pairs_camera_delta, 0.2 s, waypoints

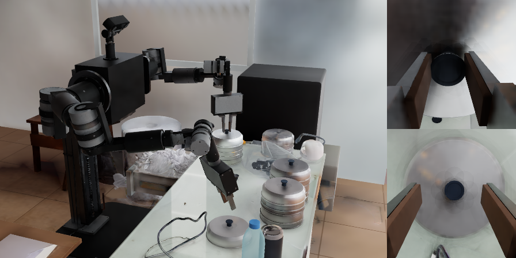R 116 242 1450, 30 83 46, 43 31 -85, 44. L 154 0 2036, 1 94 34, 96 -10 26, 23. Camera 852, 0 -94 -34

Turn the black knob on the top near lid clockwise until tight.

R: position x=+0 y=+0 z=+0 rotation rx=+0.3 ry=+0.1 rz=-0.1 grip=+1 | L: position x=+0 y=+2 z=+1 rotation rx=+0.1 ry=-0.8 rz=+0.1 grip=-23
